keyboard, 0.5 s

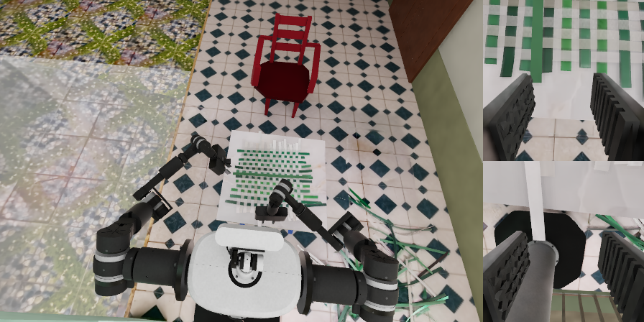R 169 1352 440, 0 100 0, 100 0 -3, 44. L -37 1346 726, 52 85 -9, -5 -7 -100, 36. Camera 1465, 2 87 50, 100 -3 0

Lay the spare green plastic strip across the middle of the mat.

esc
